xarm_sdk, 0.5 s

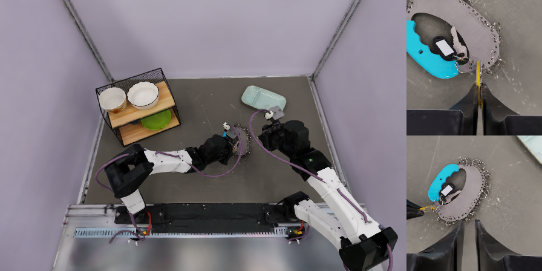R 256 -190 201, 78 39 -49, 45 -89 0, 14. L 241 -77 80, 52 -66 -55, -71 -68 15, 4. Camera -165 16 960, 49 3 -87, 0 -100 -3
right.set_servo_cartesian([255.9, -189.6, 200.7, -180.0, -60.5, 26.9])
right.set_gripper_position(133)
left.set_servo_cartesian([240.7, -77.0, 79.7, 164.2, -55.4, -33.0])
left.set_gripper_position(37)

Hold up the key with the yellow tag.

right.set_servo_cartesian([256.6, -189.3, 203.2, -180.0, -60.9, 27.0])
left.set_servo_cartesian([254.8, -91.4, 118.4, 141.4, -37.3, -10.3])
left.set_gripper_position(1)
